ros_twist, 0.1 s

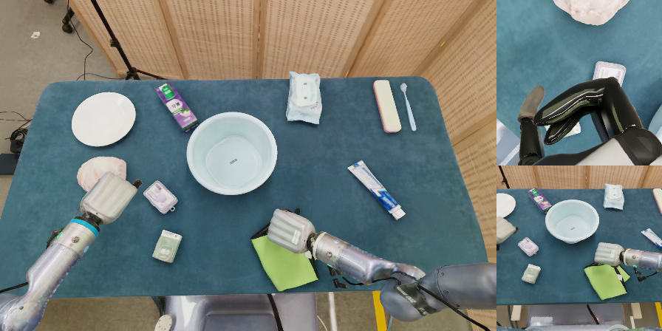R 323 -129 56, -9 -11 -99, 37 92 -13, 27, tips -16 97 115, -33 121 140, -31 82 86, -44 81 73, -56 85 58. L 394 295 123, 8 3 -100, 84 -54 5, 81, tips 26 71 135, 37 140 139, 39 76 92, 48 77 72, 67 76 67. Camera 214 -20 797, 38 0 -93, 0 -100 0

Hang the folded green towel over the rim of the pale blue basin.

right_twist: {linear: {x: 0.051, y: 0.042, z: 0.012}, angular: {x: -0.34, y: -0.07, z: -0.80}}
right_gripper: {position: 0.029}
right_thumb: {thumb_x: 0.000, thumb_y: 0.000, thumb_z: 0.000}
right_index: {index_x: 0.000, index_y: 0.000, index_z: 0.000}
right_middle: {middle_x: 0.000, middle_y: 0.000, middle_z: 0.000}
right_ring: {ring_x: 0.000, ring_y: 0.000, ring_z: 0.000}
right_little: {little_x: 0.000, little_y: 0.000, little_z: 0.000}
left_twist: {linear: {x: -0.018, y: 0.025, z: 0.004}, angular: {x: -0.04, y: 0.02, z: 0.10}}
left_gripper: {position: 0.088}
left_thumb: {thumb_x: 0.000, thumb_y: 0.000, thumb_z: 0.000}
left_index: {index_x: 0.000, index_y: 0.000, index_z: 0.000}
left_middle: {middle_x: 0.000, middle_y: 0.000, middle_z: 0.000}
left_ring: {ring_x: 0.000, ring_y: 0.000, ring_z: 0.000}
left_little: {little_x: 0.000, little_y: 0.000, little_z: 0.000}
